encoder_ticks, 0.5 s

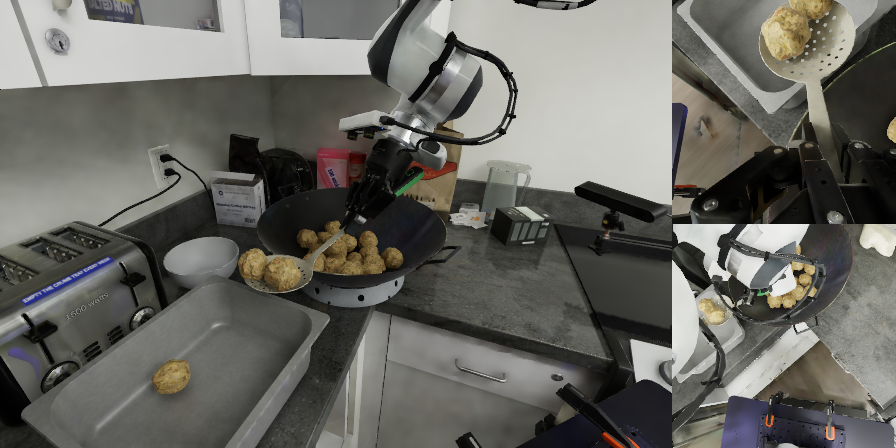R joints -4 11 -1 -123 42 112 67, 503 110 219, -17 65 -74, 97 -4 -25, 17. Camera 47 362 492, 80 -39 -46, -44 -90 1
2007,2178,2041,646,2531,3326,2815,17

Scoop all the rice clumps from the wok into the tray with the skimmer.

2059,2174,2072,608,2466,3321,2867,0
